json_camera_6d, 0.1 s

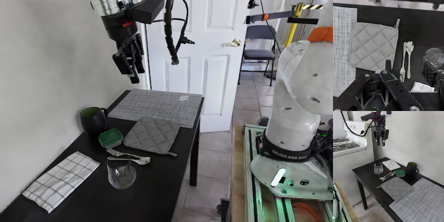R -81 -102 548, 20 75 63, -20 66 -72, 47. Camera 546, -5 -84 -54
{"arm": {"position": [-0.081, -0.102, 0.548], "rotation": [0.959, -0.022, -0.283, -0.198, 0.663, -0.722], "gripper": 0.047}}

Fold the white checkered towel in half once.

{"arm": {"position": [-0.116, -0.076, 0.546], "rotation": [0.952, 0.018, -0.307, -0.245, 0.648, -0.722], "gripper": 0.046}}
